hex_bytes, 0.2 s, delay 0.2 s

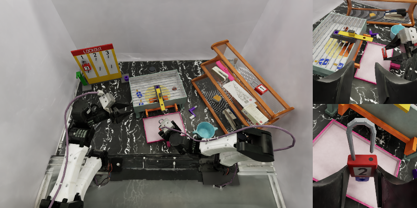R 39 871 378, -47 29 83, 77 -33 55, 42. L -142 672 383, 87 10 49, 49 -1 -87, 36. Camera 962, -2 86 52, 100 2 0

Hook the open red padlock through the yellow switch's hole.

8138088567C08A390DFFF80080080080080080099D
